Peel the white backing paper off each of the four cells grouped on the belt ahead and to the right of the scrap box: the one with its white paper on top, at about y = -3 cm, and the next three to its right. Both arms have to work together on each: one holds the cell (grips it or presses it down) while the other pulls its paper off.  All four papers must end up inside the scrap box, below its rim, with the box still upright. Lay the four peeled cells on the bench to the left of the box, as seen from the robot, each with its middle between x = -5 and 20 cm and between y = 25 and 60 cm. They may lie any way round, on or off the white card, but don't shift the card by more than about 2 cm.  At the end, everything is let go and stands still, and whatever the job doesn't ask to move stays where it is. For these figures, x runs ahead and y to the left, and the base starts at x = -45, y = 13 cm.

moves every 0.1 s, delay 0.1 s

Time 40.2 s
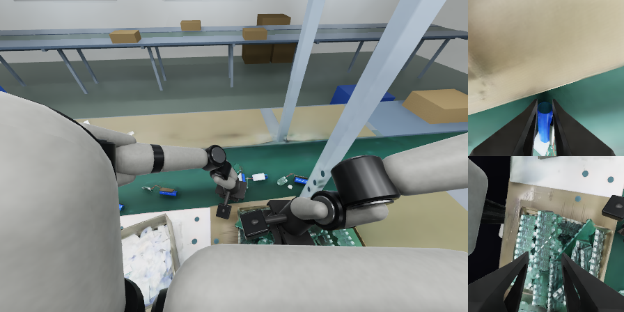C546 R521609284464593491477500597042e603508273 L501653339504599512404501527019e442550296

L500500500500500500482
L500500500500500500482
L500497500
L500495500
L500482501
L499469502
Re493491501 L499450505
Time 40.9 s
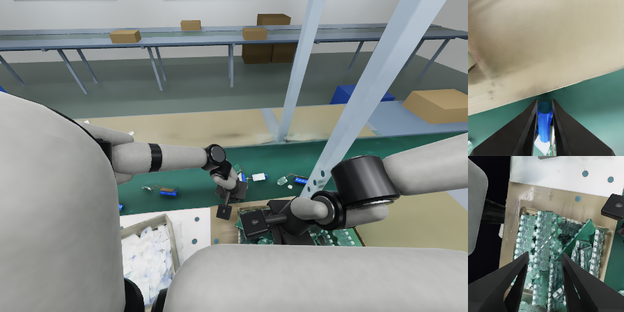C546 R521609284464593491477500597042e603508273 L501650337505599510404502526019e441547295

Re492490501 L497439505
R500499502 L496434507500495500490
L494435509499490500490
R497500502502499500500 L492447510496481498490
R495499504504498500500 L491459510493473497490
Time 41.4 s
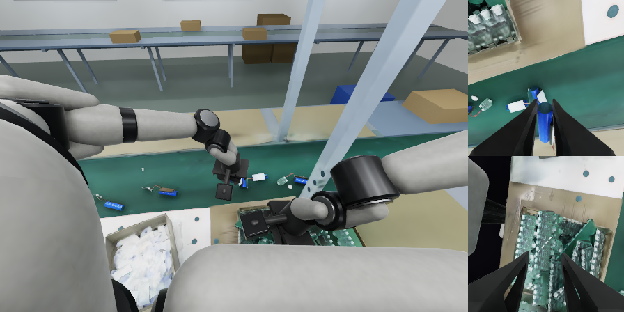C546 R521609284464593491477500597042e601506274 L501622337505600506401504516019e435531292

R489498512511494498500 L487477511490465496490
R483497519516491497500e474491521 L487489511488461495490
R475494524522487496500e462490528 L485495512487459495490
R473494529527485494500 L486497511487459495490
R469493530529484493500 L487500509486459495490
